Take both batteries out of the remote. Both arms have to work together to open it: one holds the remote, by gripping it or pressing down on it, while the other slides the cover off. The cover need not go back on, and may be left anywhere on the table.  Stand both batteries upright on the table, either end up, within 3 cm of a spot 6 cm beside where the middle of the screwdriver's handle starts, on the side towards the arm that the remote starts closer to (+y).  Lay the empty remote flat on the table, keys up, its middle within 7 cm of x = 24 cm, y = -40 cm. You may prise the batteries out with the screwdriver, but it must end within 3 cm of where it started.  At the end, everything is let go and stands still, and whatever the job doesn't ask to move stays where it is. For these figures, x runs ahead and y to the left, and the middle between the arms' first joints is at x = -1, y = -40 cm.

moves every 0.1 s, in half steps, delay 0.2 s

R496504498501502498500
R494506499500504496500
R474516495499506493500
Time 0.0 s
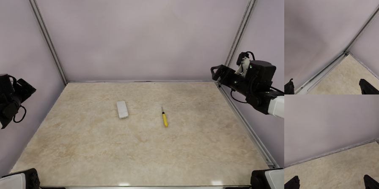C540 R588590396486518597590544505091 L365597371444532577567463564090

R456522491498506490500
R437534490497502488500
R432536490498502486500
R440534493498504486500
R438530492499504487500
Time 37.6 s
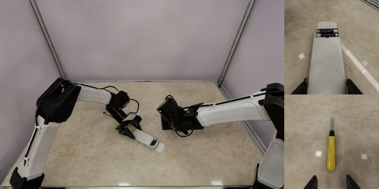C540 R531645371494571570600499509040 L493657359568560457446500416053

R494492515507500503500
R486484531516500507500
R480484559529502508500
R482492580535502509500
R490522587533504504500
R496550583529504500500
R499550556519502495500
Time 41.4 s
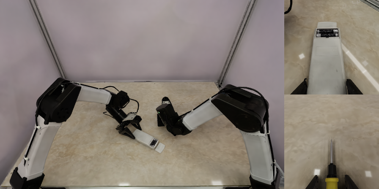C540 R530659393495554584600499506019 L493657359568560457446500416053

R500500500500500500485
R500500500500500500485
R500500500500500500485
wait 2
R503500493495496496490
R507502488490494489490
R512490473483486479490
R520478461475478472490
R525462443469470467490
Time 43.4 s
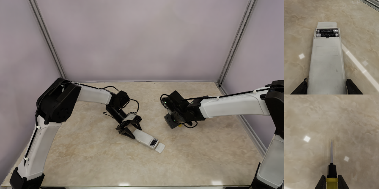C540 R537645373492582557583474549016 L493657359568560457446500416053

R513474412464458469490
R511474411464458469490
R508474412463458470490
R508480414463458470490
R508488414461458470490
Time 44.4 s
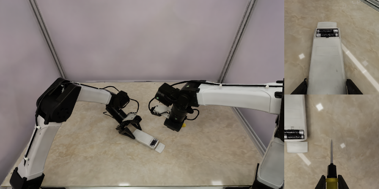C540 R531637353497597524546480587016 L493657359568560457446500416053

R494512458486490487490
R496510465488492488490
R498510466490492489490
R499512469490494489490
R499512467491494490490
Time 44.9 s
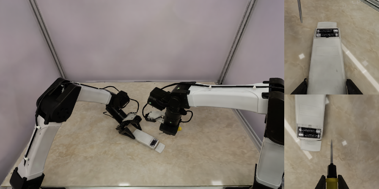C540 R527639349499598519540483590016 L493657359568560457446500416053

R499512469491494490490
R502510470492496492490
R506506476492498492490
R510504478492498492490
R511504481492498492490
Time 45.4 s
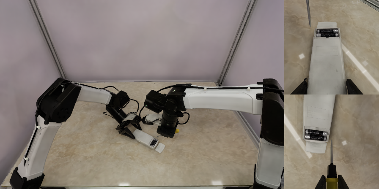C540 R525640347500598518538484591016 L493657359568560457446500416053

R511504481492498492490
R511504481492498492490
R511504481494498493490
R509504484496500494490
R507502490
R504502495
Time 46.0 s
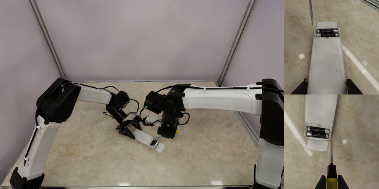C540 R525640345502599516536485592016 L493657359568560457446500416053

hold
hold
hold
hold
R499502502
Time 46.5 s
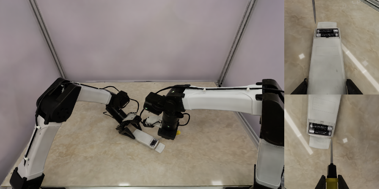C540 R526641344503599515536485592016 L493657359568560457446500416053

R497504503502498501490
R495508502502496501490
R495510502502494501490
R495514502502494501490
R495516502502494501490
R497518501500494500490
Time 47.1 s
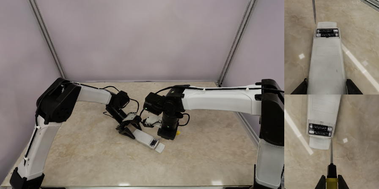C540 R525641344503599515537485592016 L493657359568560457446500416053

R497520501500494500490
R500522500499494497490
R501522498499494497490
R501520498499494497490
R503516499499494497490
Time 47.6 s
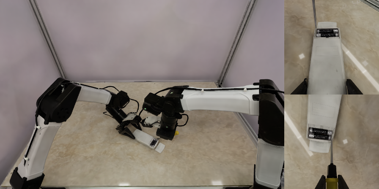C540 R524642345502599515537485592016 L493657359568560457446500416053

R503514497499494497490
R503512497499494497490
R503510497500494500490
R503510497500494500490
R503510497
R501508498
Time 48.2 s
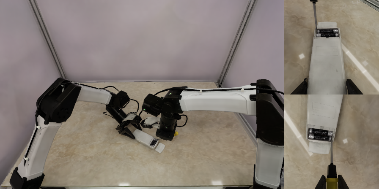C540 R525643345503599515536485592016 L493657359568560457446500416053

R501506498
R501506498
R501506498
R500506500
R500506500
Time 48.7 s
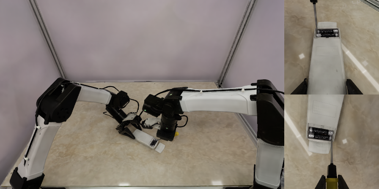C540 R525644345502599515535485593016 L493657359568560457446500416053

R500506500
R501506498
R500504500
R500504500
R500506500
R500504500
R502504501
R501504503
R502506505498498499490
R504506511
R505506513
R506506516
R505508513
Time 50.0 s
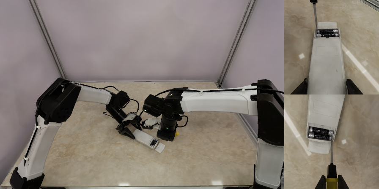C540 R525644345502599516533484593016 L493657359568560457446500416053

R505508513
R505508513
R505508513
R505508513
R505506513
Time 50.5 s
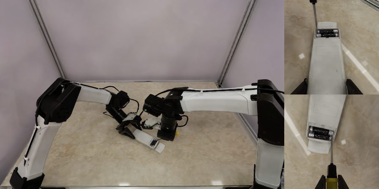C540 R525644345502599515531485594016 L493657359568560457446500416053

R507502510
R505502509
R506502507
R506500507
R506500507
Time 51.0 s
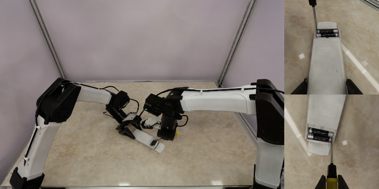C540 R525645346500599514532487594016 L493657359568560457446500416053

R506500507
R505500504
R505500504
R505500504
R505498504
